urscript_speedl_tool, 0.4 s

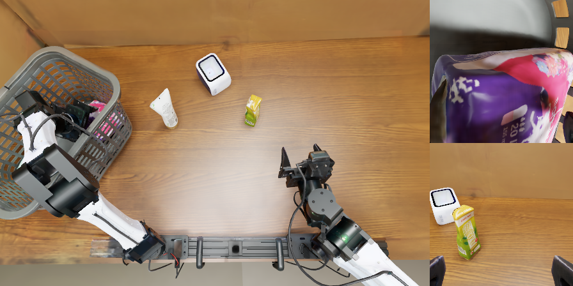R 202 701 221, -10 17 98, 99 0 10, 84. L -452 817 370, 17 88 45, 42 -48 78, 88. Camera 899, -4 94 33, 100 4 0

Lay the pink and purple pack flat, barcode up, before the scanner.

speedl(in_tool([0.000, 0.000, 0.000, 0.00, 0.00, 0.00]), a=5) # right
rq_move(39) # right
speedl(in_tool([0.002, 0.011, -0.026, -0.09, 0.00, -0.01]), a=5) # left
rq_move(64) # left
